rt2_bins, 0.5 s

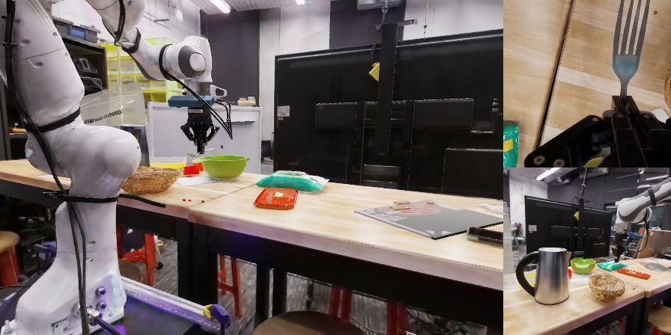R 427 17 144, 7 2 -100, -23 97 0, 7. Camera -398 -585 238, 88 44 -15, 45 -89 1

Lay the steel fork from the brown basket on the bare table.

0 138 65 76 125 138 90 254
